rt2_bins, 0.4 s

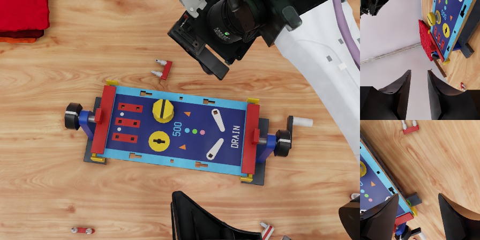R 406 -56 176, 22 34 -91, 82 -57 -1, 61. L 164 -3 220, 93 10 -35, -36 9 -93, 25. Camera 148 -1 755, 24 0 -97, 0 -100 0

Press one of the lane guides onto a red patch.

0 152 142 99 134 122 151 80 128 128 128 128 128 128 187
